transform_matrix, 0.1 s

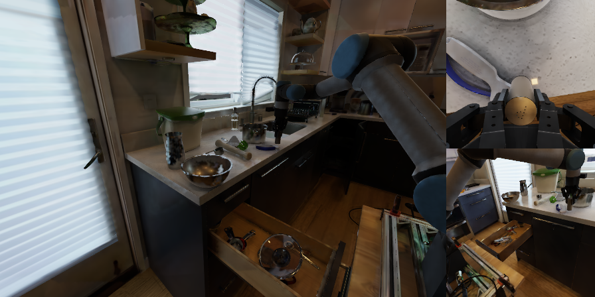R 702 -408 85, 0 0 -100, -17 -99 0, 30. Camera 255 604 367, 62 -70 -34, -75 -66 1
matrix: 0.985 -0.172 0.002 0.702 -0.172 -0.985 0.000 -0.408 0.002 0.000 -1.000 0.085; gripper: 0.030

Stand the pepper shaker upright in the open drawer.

matrix: 0.988 -0.154 0.017 0.687 -0.153 -0.988 -0.020 -0.384 0.020 0.017 -1.000 0.095; gripper: 0.000
